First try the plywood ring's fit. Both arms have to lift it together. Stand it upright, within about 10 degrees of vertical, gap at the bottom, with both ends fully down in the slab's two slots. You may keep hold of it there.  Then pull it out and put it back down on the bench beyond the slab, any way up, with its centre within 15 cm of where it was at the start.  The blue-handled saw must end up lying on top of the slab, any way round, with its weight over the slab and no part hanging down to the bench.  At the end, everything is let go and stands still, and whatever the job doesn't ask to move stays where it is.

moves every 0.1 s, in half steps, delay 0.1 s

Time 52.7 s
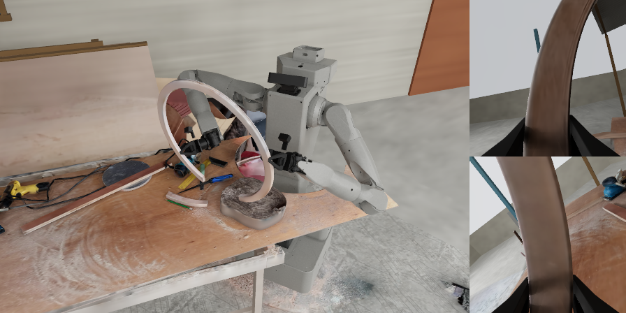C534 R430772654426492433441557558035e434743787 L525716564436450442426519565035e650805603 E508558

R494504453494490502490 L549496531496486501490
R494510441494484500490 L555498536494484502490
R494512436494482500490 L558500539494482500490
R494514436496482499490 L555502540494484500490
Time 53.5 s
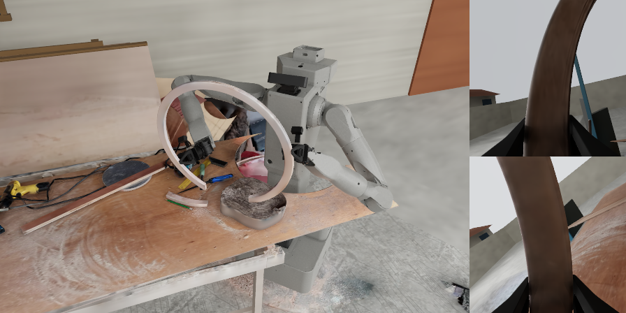C534 R431773630447483417427558535035e427747772 L548715573456445429410521539035e658810613 E508558

R504510428496482501490 L543504542494484502490e493544547
R508510427497482499490 L543502544494484502490e482556557
R509512425500480500490 L541510543497482503490
R512516421502480499490e487536452 L536512542499484503490
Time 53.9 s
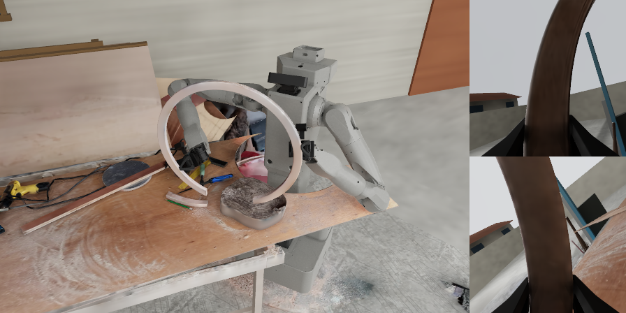C534 R432772617459477412422559521035e424748764 L557714579467441426406521525035e658816619 E508558

R500500500500500500490 L500500500500500500490 B500500500
R500500500500500500490 L500500500500500500490
R498512494 L488508489
R500512489 L492502496
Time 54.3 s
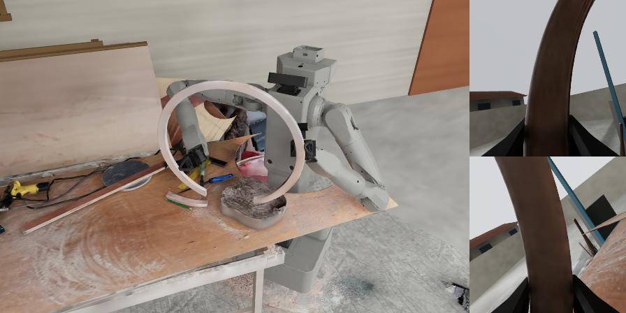C534 R432769615460474412421558519035e423748761 L558714580470440426405519524035e658816620 E508558

R501510491 L494502500
R502510493 L497500503
R504510494 L498502505
R502510495 L498502505
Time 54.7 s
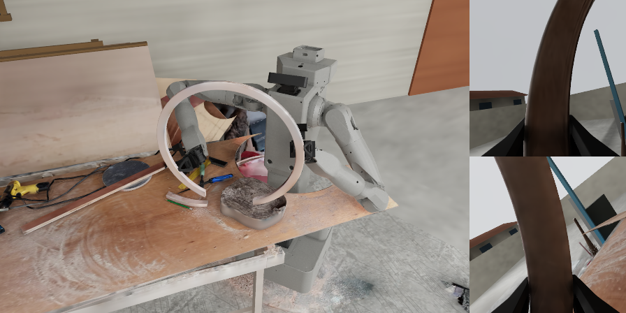C534 R432769615460474412421558519035e422749761 L558714579470441425405519523035e658816620 E508558

R501508497 L498500505
R501508497 L498500505
R500506500 L498500505
R500506500 L498500505e515482484
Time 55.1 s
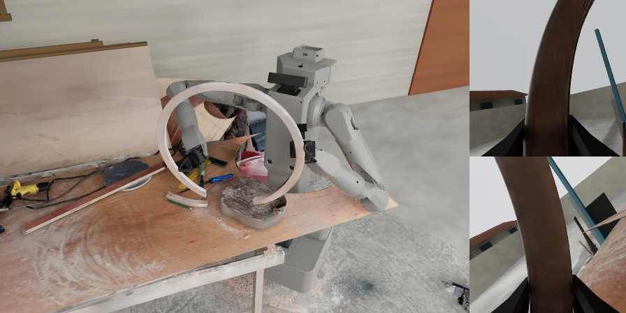C534 R432770614460475412421558519035e422749761 L558714579470441425404520522035e659815619 E508558

R500506500 L498500505e531462468
R504504499 L497498503e540446458
L497496503e540442458
Le540438458
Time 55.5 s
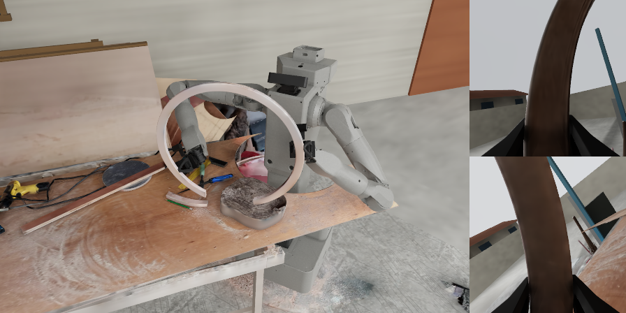C534 R432770614460476412421558519035e422749761 L558714579471441425404520522035e662810615 E508558

Le530454466
Le517476475
R500504500 L499508498e508492480
R498504501 L499510498e503496478
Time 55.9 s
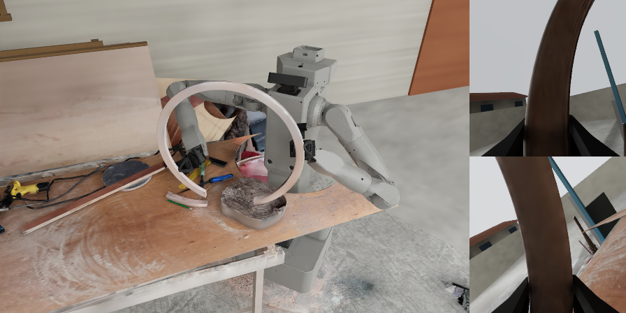C534 R432770614460476411421558519035e422749761 L558713579470440426405520522035e665805611 E508558

Re503522508 L499506498e500500475
Re503526508 L500504500e495506474
R501510504 L498504501e493512479
R504518505 L497512499e495514487
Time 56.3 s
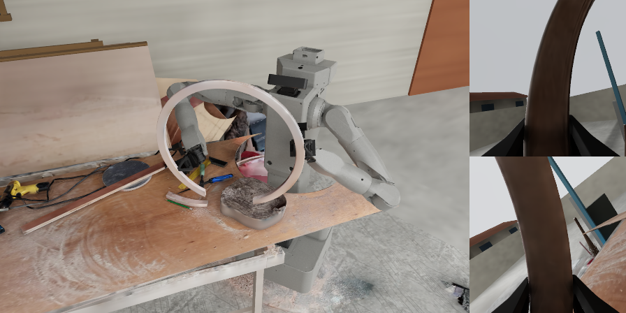C534 R432769614460475412421558519035e423751761 L558713579471440426404520522035e665804609 E508558

L501506497e491512482
R501482496 L504494501e487512475
R499488498e500522506 L501494502e484514472
Le485516476
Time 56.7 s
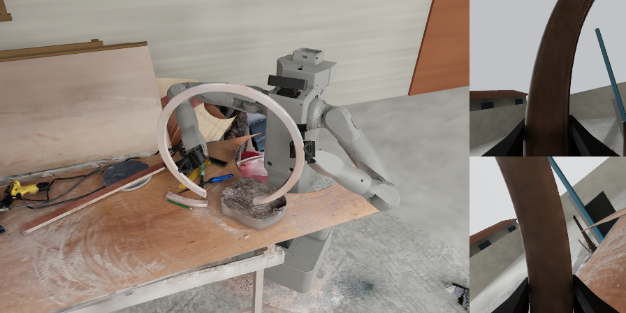C534 R432769614461476411421558519035e423752762 L558714579471440425404520522035e665806608 E508558

R501514502 L497508499e490516482
R500504500 L499506498e489514481
R499490496 Le486512473
R497490499e500520506 L500496500e483514470
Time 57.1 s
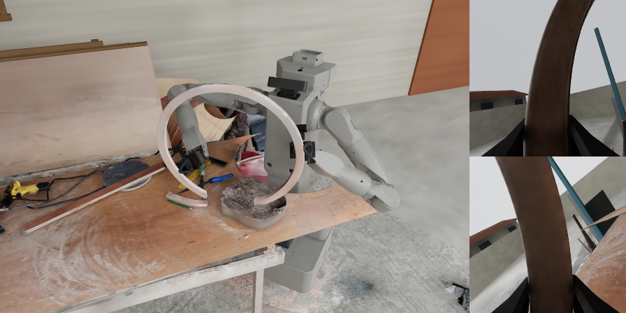C534 R432771614461477411421558520035e423754762 L558715579470441425405520522035e664807608 E508558

Le484516474
R501512502 L497506499e489516481
R500504500 L497504499e488512479
R499490498 Le484512474
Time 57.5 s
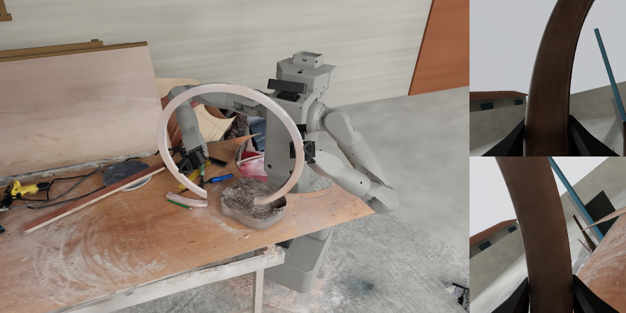C534 R432772614460476411421559519035e423756763 L558715579470441425405521522035e663808606 E508558

R497492499e500520506 Le483512470
Re500524506 Le484514467
R501512504 Le486516473
R501520504 L499510498e488516479
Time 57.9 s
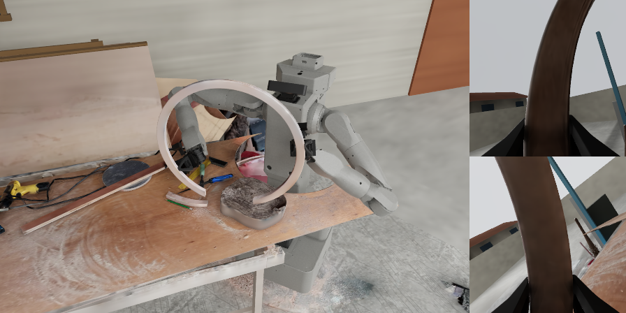C534 R432769614461475412421558519035e423758763 L558713579471440426404520522035e661809604 E508558

L501504497e487512475
R499484496e499518504 L503494501e483510470
R499490498e499520504 L501494502e482510466
R501506502e500524506 Le481514464
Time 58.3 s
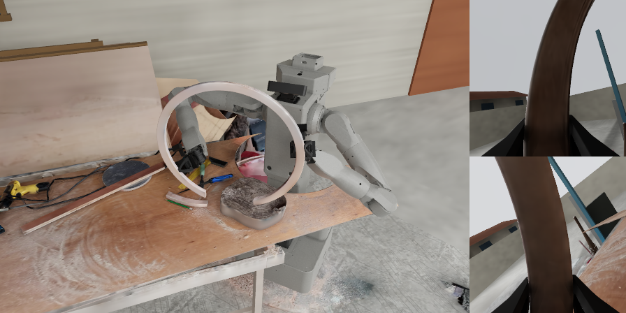C534 R432768614461474412420557518035e424759764 L559713579471439426404519521035e661810604 E508558

R501516504e500526506 L497506499e483516464
R500506500 Le482518468
Le484514472
Le483512470
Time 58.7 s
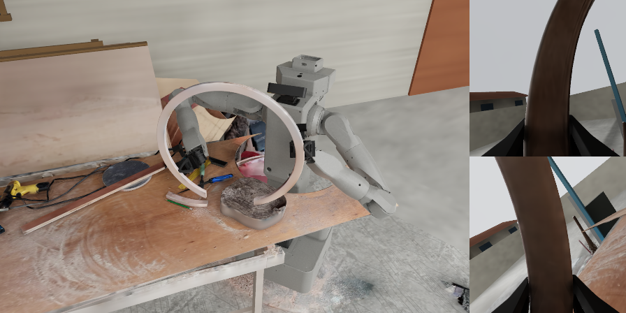C534 R432771614460476411421559519035e424761764 L558714579470441425405520522035e660811603 E508558

R499492498 L502496499e481510464
R500496500e499520504 Le480512462
R500500500e499524504 Le480512461
R499506503e500526506 Le479514459
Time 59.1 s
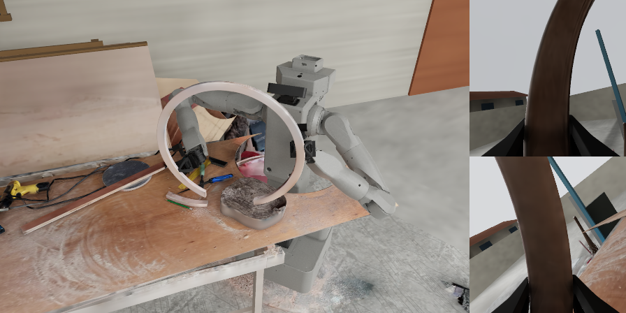C534 R432769614461475411421558519035e424762764 L559714579471440425404519522035e659812603 E508558

R501512502e499528504 Le478514457
R501506502 Le480516461
R499506503 L500504500e482514466
Le480512462
